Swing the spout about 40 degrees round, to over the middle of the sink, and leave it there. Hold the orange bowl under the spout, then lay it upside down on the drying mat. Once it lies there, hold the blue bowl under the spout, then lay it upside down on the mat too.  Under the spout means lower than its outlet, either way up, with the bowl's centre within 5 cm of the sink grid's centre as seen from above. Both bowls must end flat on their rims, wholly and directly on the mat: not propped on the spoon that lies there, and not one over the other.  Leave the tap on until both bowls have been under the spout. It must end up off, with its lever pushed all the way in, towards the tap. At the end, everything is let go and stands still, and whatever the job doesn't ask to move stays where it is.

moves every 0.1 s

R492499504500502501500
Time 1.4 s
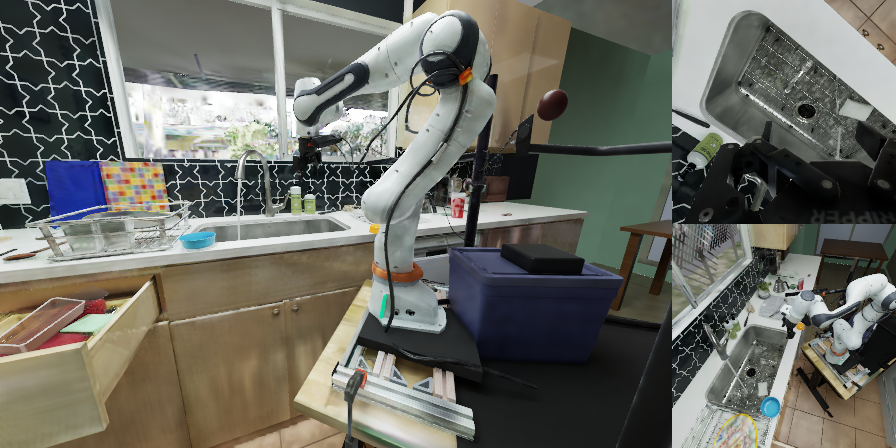C513 R470506491495594533443524422088e563440388

R484498508501504502500
R471495514502507503500
R460492520502510504500
R457491522502510504500
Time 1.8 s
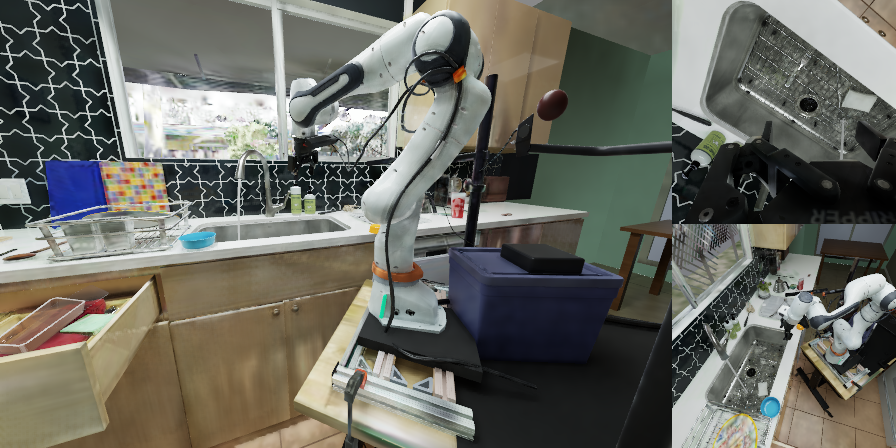C513 R464506493494593535437523426088e559438391

R454491526502511505500
R452492528502512505500
R451491529502513505500
R461492524502510504500
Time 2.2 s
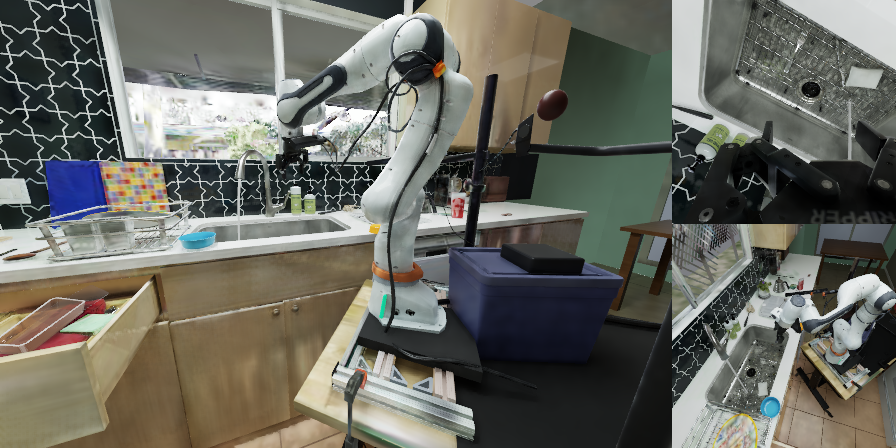C513 R452504498493593537429521433088e549436397

R460492524502510504500
R459490526503511504500
R455489528503512505500
R463490524503509503500
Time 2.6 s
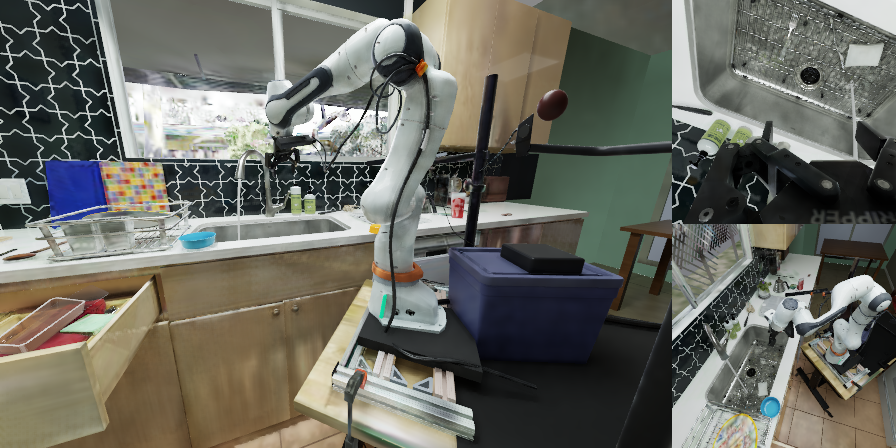C513 R441503503492592539422518441088e541435403

R461491526505509504500
R459490527506510505500
R454488528507511506500
R463490523506508505500
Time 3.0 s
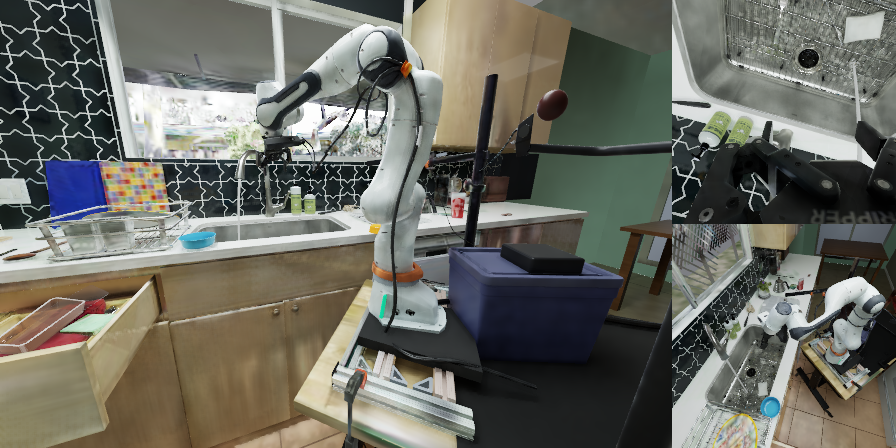C513 R431501508491590543416517449088e533435408

R461490523507507506500
R458489523509507507500
R453488524511508508500
R463490519508506506500
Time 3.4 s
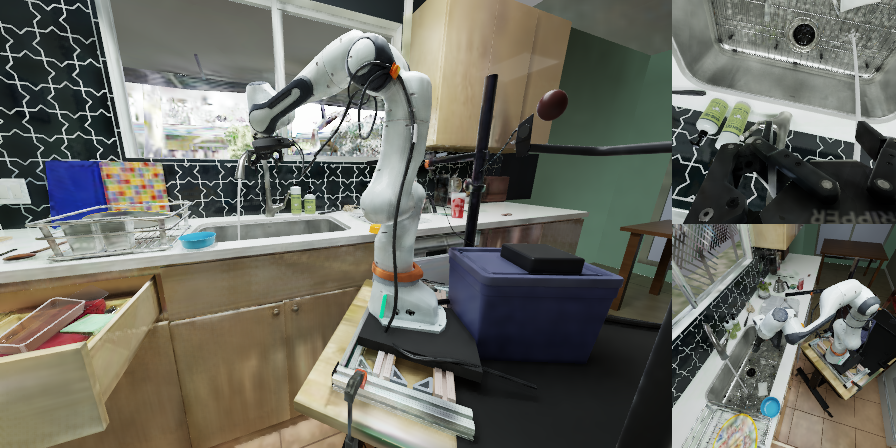C513 R420500513489586551412514456088e527436412

R461490519509506507500
R458488521511507509500
R452487522513508510500
R461490517509505508500
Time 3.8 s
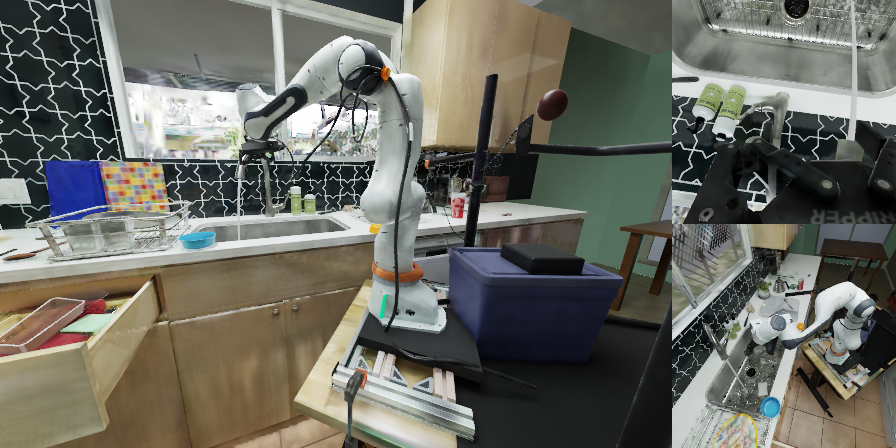C513 R410498517486579559408511463088e521438416

R458490517509505508500
R455488518511506509500
R450486520513507511500
R458490515510505508500
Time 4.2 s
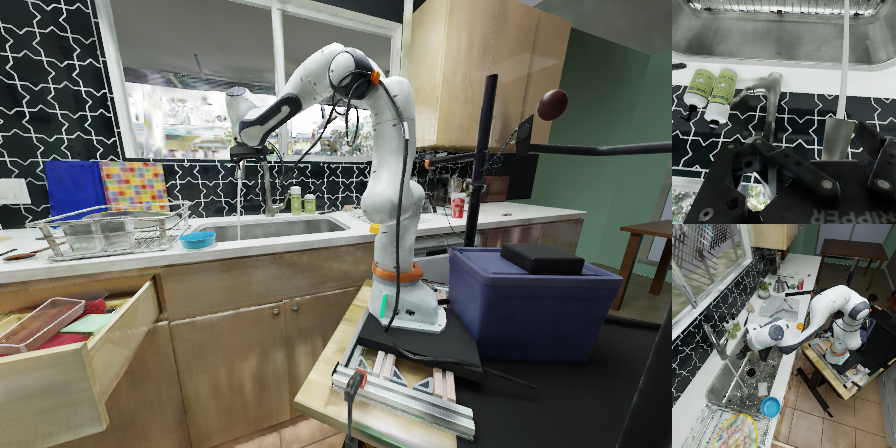C513 R399496521484572568405507469088e515440420

R457493518509505508500
R456493523510505509500
R461492522509504508500
R465499526508503507500
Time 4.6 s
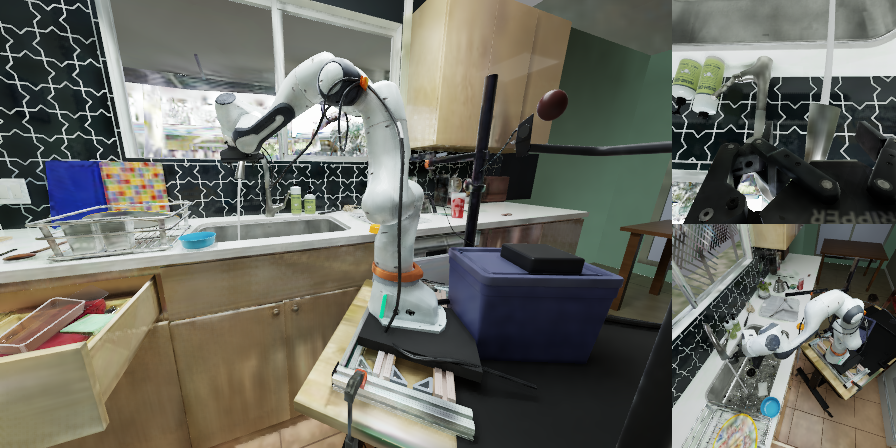C513 R390495525482565574403503474088e508444424

R469504530507503505500
R475510535505502504500
R478514538504501503500
R483515537503500502500
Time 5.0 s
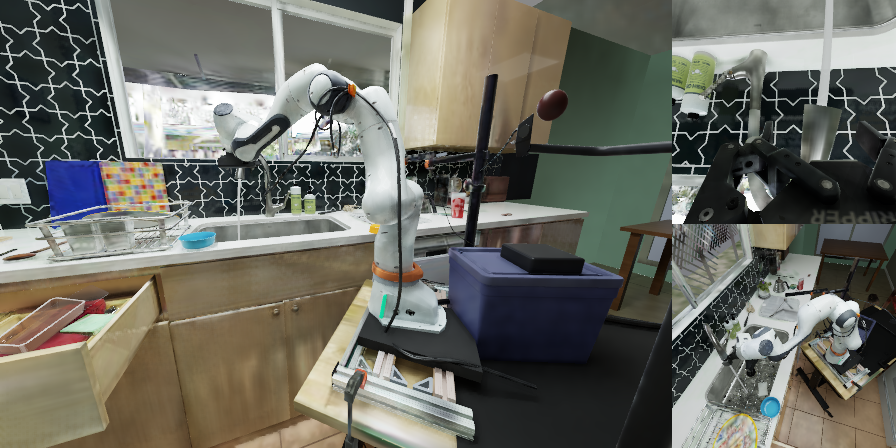C513 R385500534482563576403501476088e502448429

R486514536503500502500
R492509531503500502500
R497504526503499502500
R504499519503499501500
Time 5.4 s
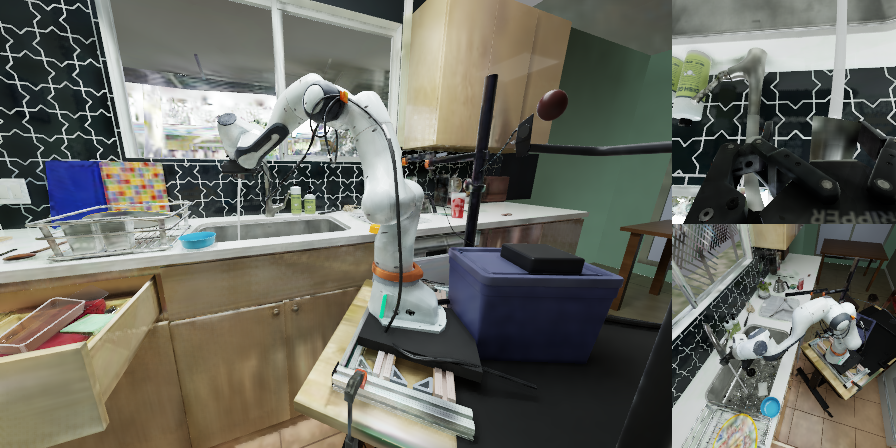C513 R385506541482562576403501477088e499451433

R510495513503498501500
R517493507504496501500
R526494503504495501500
R537494499504493501500
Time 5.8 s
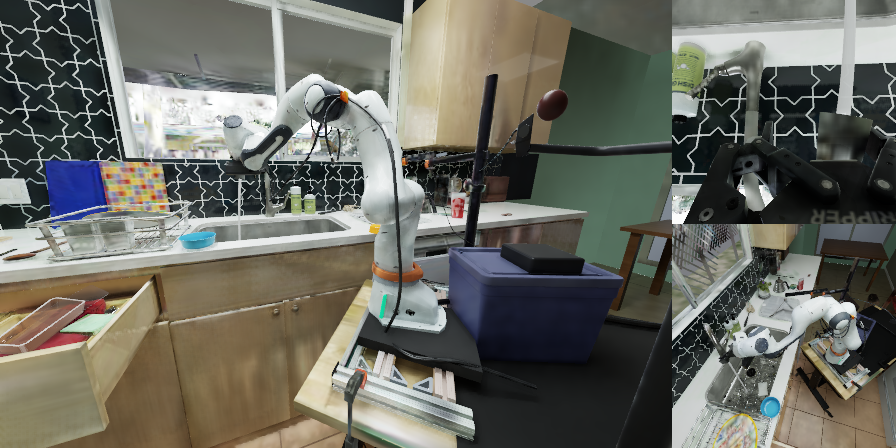C513 R386505543477560577404500472088e501450433

R547494497504492501500
R553494497505491501500
R556495496505491501500
R557496496504491501500
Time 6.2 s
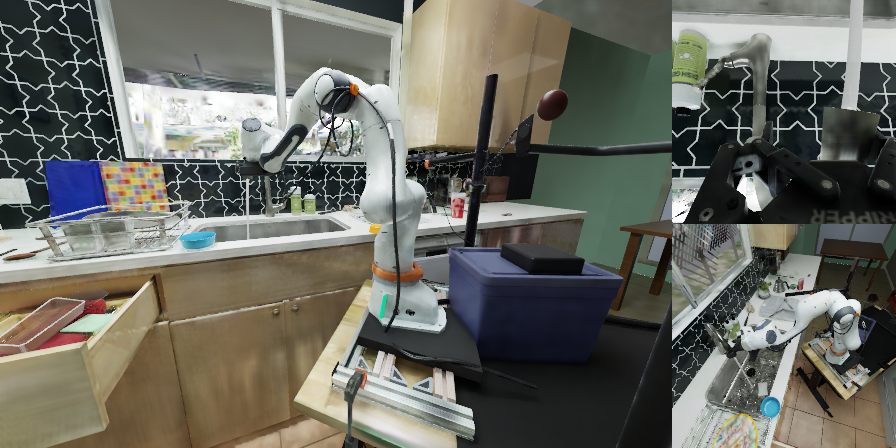C513 R396504543468556577407499462088e509445430

R556497496504491501500
R554497499504491501500
R549497500503492501500
R541498501502494501500
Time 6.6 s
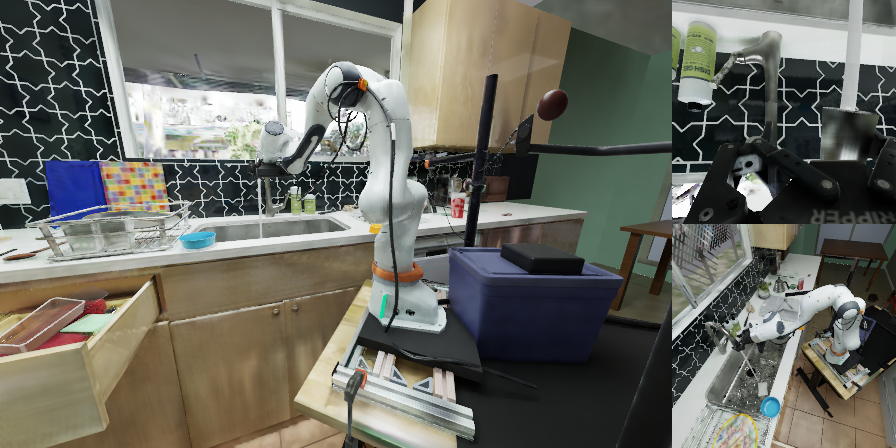C513 R408504544460552575412500453088e517441428

R535498501502495501500
R528498501502496500500
R524498501502497500500
R521498501502497500500
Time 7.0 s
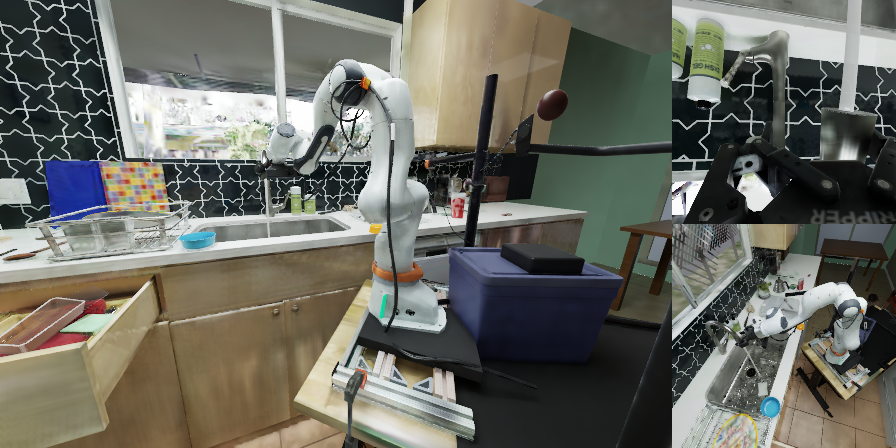C513 R414503545456551574414500449088e520440427

R519498500501497501500
R519498500
R519498500501497501500
R518497500
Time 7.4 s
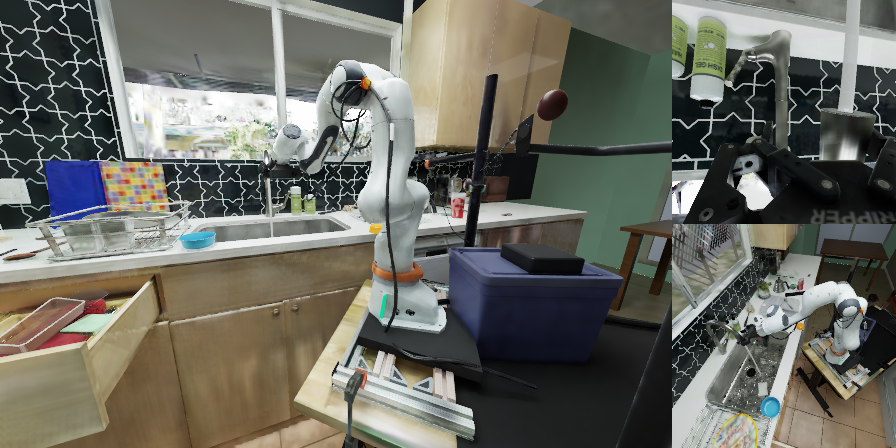C513 R417504545453550573416500446088e521440427

R515497500
R512496500
R509496499
R509496499
R509496499
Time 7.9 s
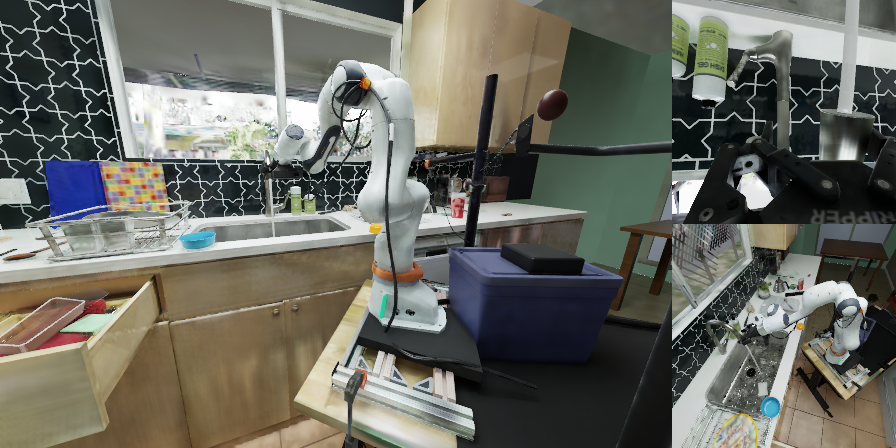C513 R418504546453550573416500446088e522440427

R509497499
R508497499
R506497498
R503497498
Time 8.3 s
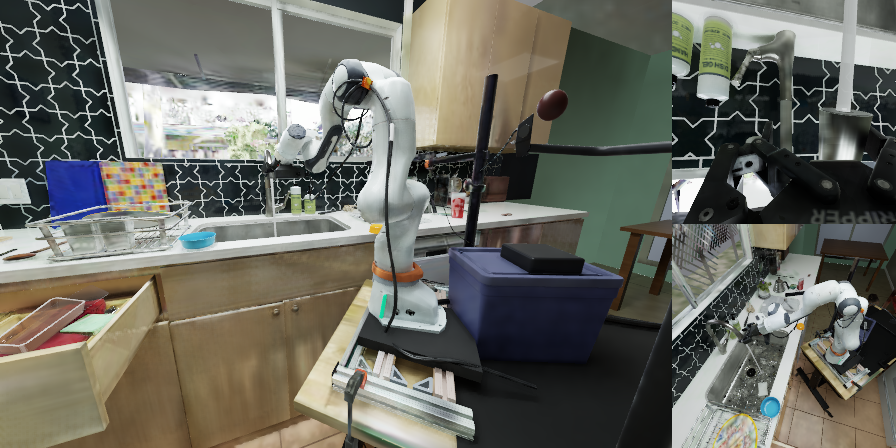C513 R420503546453549573416500446088e523439427

R501498499
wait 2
R498501500
R498501500
R498501500
R498501500
R498501500
R498501500
R498501500
R500498494
R503494488
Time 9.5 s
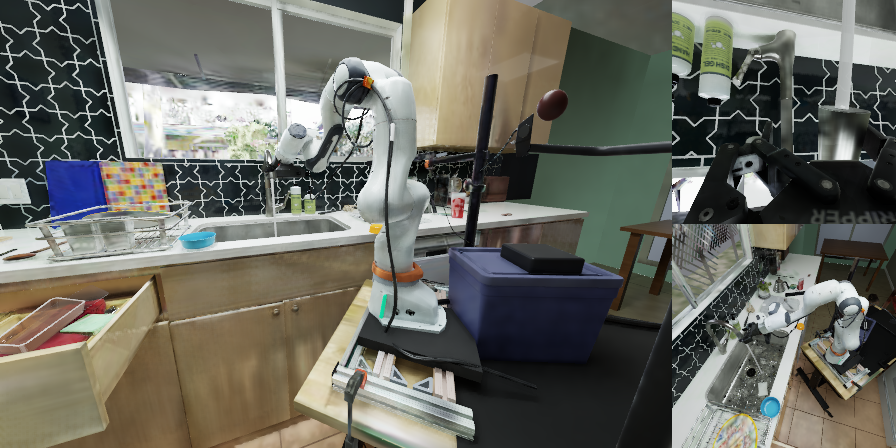C513 R421502545453549573416500446088e524439425

R508487476
R513480465
R513481466
R523486465500505499500
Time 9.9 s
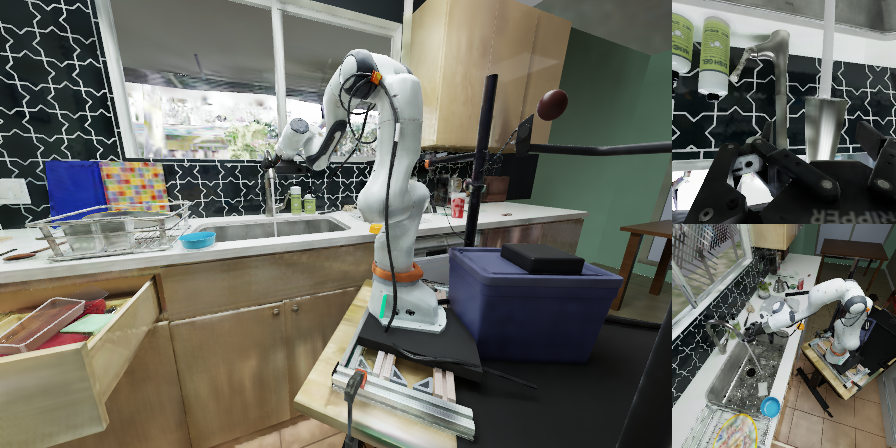C513 R423498538451549572417499445088e528437420

R532492465499509499500
R529496471499509498500
R535503474498512499500
R541509478497516499500
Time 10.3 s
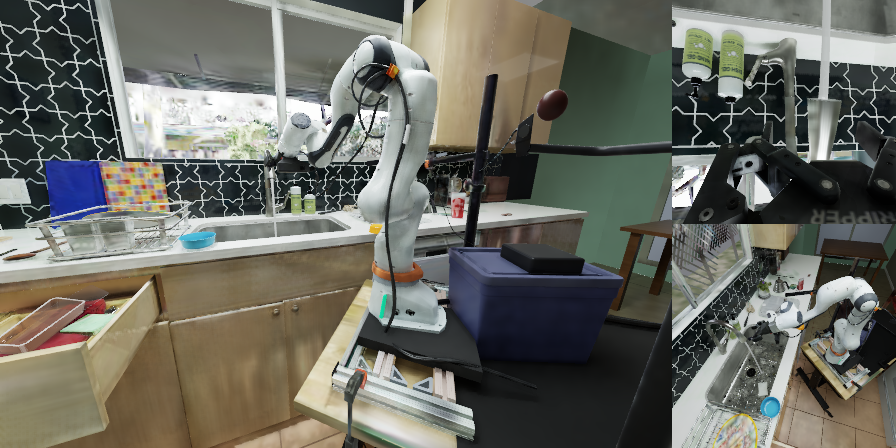C513 R431497531457550576413499451088e535435411

R543514481497517499500
R545516481497519500500
R546517482496520501500
R547517483496521501500
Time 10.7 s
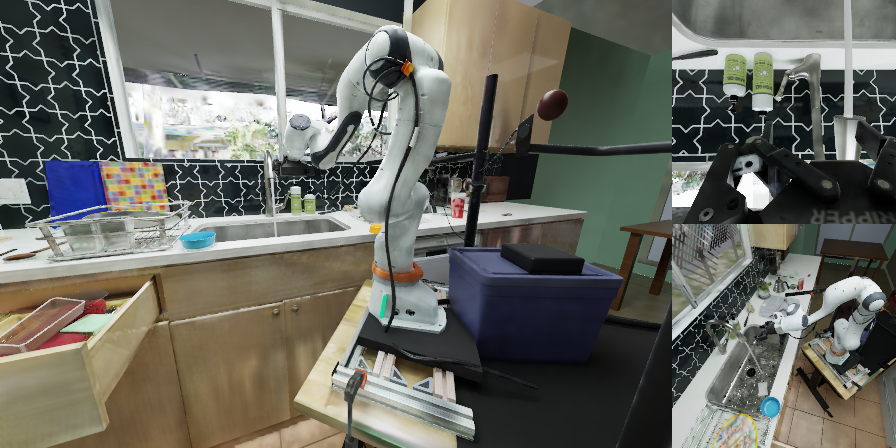C513 R443502527471552580406498467088e541435404

R548517483496521501500
R549517482497521501500
R549517482497521501500
R549517482497521501500
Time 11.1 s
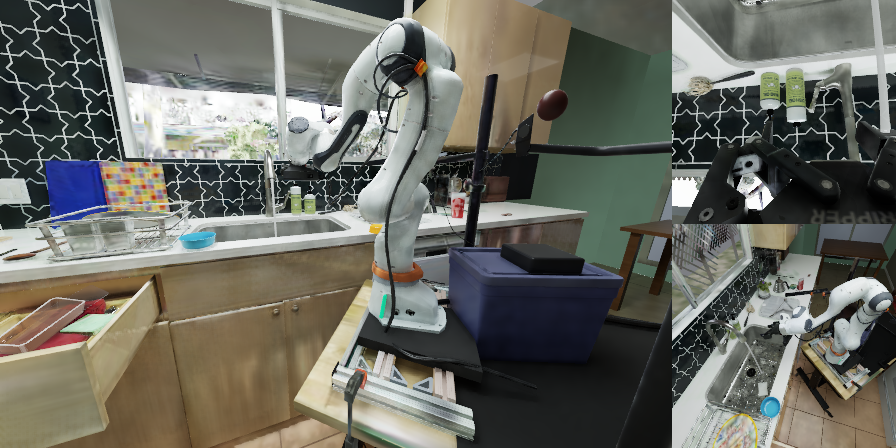C513 R456508523486554583401497486088e546435398

R550517483496521501500
R549517484496520501500
R550517484496521501500
R550518483496521501500
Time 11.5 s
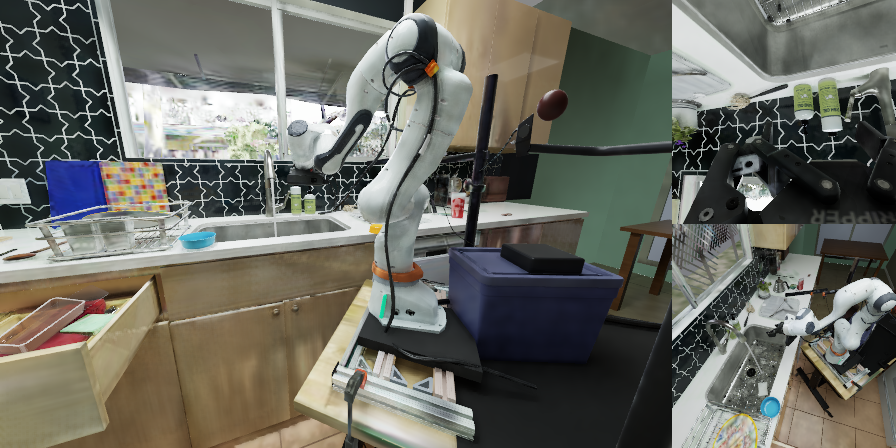C513 R469514520502558582400496505088e550436393

R549517483496521501500
R549517483496520501500
R550517483496520501500
R550517482496520502500
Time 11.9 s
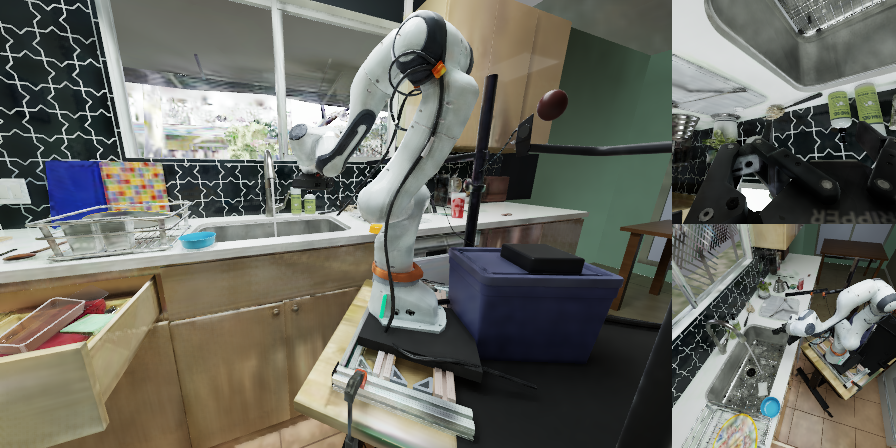C513 R483519516516561578403495524088e552437390

R550517482495520502500
R549517481495520502500
R549516481495520503500
R536511485496514502500
